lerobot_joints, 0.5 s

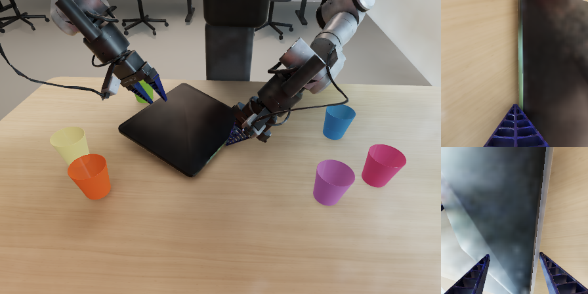R joints -21 -61 24 -97 -90 70 -49, 316 -220 76, 6 51 -86, -41 -77 -49, 63. L joints -45 27 -41 -64 78 54 91, 420 -6 12, 13 -64 -76, -38 -74 56, 0. Camera 979 -6 497, -74 -3 -67, -5 100 1
{"right_j1.pos": -21.0, "right_j2.pos": -60.5, "right_j3.pos": 23.5, "right_j4.pos": -97.4, "right_j5.pos": -90.1, "right_j6.pos": 70.2, "right_j7.pos": -48.6, "right_grip.pos": 60, "left_j1.pos": -44.9, "left_j2.pos": 26.6, "left_j3.pos": -40.6, "left_j4.pos": -64.1, "left_j5.pos": 77.8, "left_j6.pos": 54.4, "left_j7.pos": 91.0, "left_grip.pos": 0}

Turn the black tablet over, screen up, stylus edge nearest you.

{"right_j1.pos": -22.3, "right_j2.pos": -66.5, "right_j3.pos": 18.1, "right_j4.pos": -112.9, "right_j5.pos": -90.0, "right_j6.pos": 69.8, "right_j7.pos": -33.6, "right_grip.pos": 58, "left_j1.pos": -44.9, "left_j2.pos": 26.2, "left_j3.pos": -40.5, "left_j4.pos": -63.8, "left_j5.pos": 78.4, "left_j6.pos": 54.6, "left_j7.pos": 91.6, "left_grip.pos": 0}
